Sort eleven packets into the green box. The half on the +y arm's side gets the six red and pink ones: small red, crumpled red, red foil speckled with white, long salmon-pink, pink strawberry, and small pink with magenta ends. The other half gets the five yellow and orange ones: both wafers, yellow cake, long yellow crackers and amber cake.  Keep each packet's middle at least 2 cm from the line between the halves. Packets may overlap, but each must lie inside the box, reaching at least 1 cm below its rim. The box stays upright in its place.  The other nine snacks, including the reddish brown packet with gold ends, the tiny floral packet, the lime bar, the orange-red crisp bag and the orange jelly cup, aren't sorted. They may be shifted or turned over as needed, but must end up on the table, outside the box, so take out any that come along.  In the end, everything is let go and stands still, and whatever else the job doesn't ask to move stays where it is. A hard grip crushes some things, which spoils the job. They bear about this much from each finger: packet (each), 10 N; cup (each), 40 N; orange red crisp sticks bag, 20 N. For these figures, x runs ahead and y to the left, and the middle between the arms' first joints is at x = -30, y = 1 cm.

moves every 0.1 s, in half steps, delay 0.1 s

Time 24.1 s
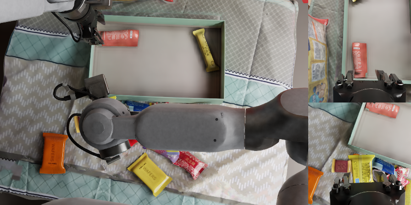C577 R475773303493597524595499532056e569682279 L469773356521597507499507400051e412631310

R518442542504508501500 L464500460
R529462551504508501500e523454521 L463498455498496500500
R540480557502508500500e527452519 L460500445498494500500
R543486563504508499500 L466500444e446498473
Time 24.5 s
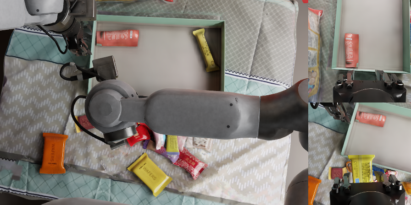C577 R480764311493597525597500526056e574676281 L461773349521597507503507400051e404629306

R545494561502508500500 L473500437498496500500e448502471
R543492563502508500500 L483500436498494498500
R541490565502510500500 L494500430495496497500
R541492563502510500500e515464510 L495498434
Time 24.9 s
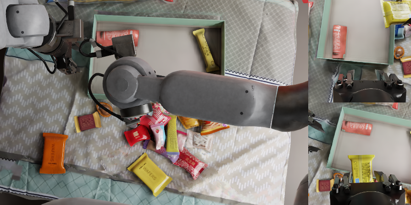C577 R489764322495597526598499520056e578672281 L455773337521598507506506400051e394628301

R543492563504508499500e515464510 L505498433498496500500
R545490564504508499500 L513500432498496500500
R545494561502508500500 L525500432496496499500
R543492563502510500500 L529500433496496499500
